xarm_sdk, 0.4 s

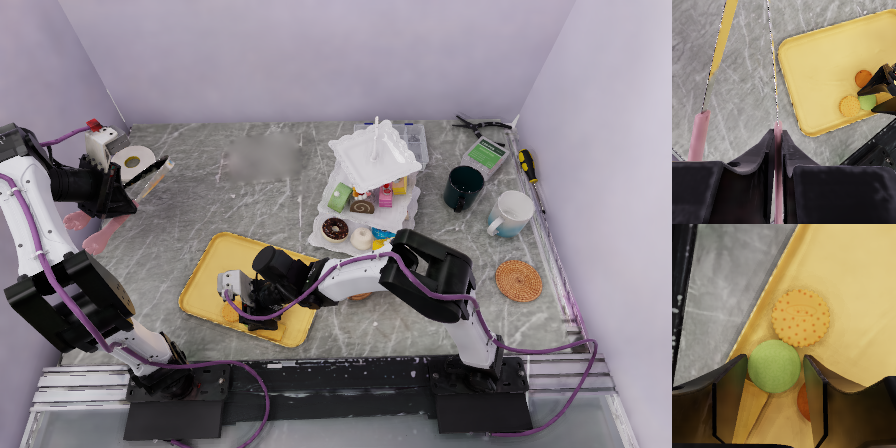R 139 174 23, -10 78 -62, 99 13 0, 51. L 279 376 257, 46 -52 -72, -60 -78 18, 5. Camera -192 7 941, 52 -3 -85, -3 -100 2
right.set_servo_cartesian([139.3, 174.5, 23.0, -179.9, -51.9, 97.5])
right.set_gripper_position(484)
left.set_servo_cartesian([278.6, 375.9, 257.0, 166.3, -42.3, -28.2])
left.set_gripper_position(49)

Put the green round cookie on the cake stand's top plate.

right.set_servo_cartesian([139.2, 172.9, 21.4, -179.9, -51.6, 97.6])
right.set_gripper_position(112)
left.set_servo_cartesian([278.7, 376.0, 257.1, 166.4, -42.4, -28.3])
left.set_gripper_position(0)
